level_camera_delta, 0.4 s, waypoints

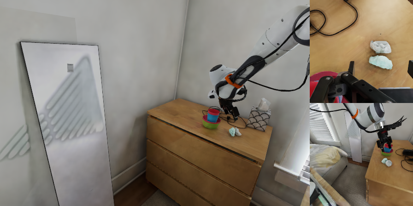R 503 397 870, 51 86 10, 20 0 -98, 84. Camera 516, 2 36 93, 100 -7 0

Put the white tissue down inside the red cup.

R501550477497505515504
